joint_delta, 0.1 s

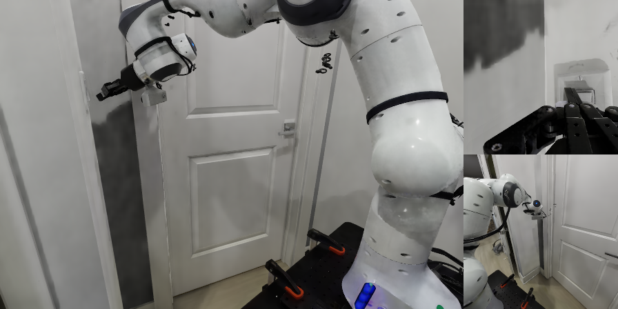R joints 0 30 22 -88 68 167 -87, 817 260 474, 68 56 -47, -63 78 0, 0. Camera -64 513 587, 68 -65 -34, -68 -73 4

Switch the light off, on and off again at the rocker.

R512511498512489507512500
